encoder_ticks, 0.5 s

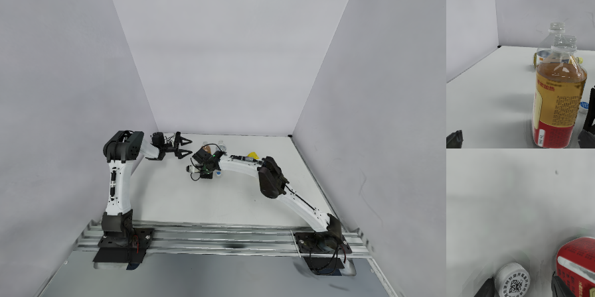R joints 60 156 140 -45 15 -38, 351 125 25, 46 28 -84, 88 0 48, 47. L joints -1 133 71 52 77 10, 475 226 118, 20 -98 -4, -98 -20 -1, 102. Camera -174 13 676, 75 0 -66, 2 -100 1
2730,3819,3639,1541,2219,1615,47,2035,3565,2860,2642,2926,2158,102

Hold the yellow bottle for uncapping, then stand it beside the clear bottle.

2741,3636,3410,1559,2229,1695,101,2035,3568,2859,2641,2925,2157,102
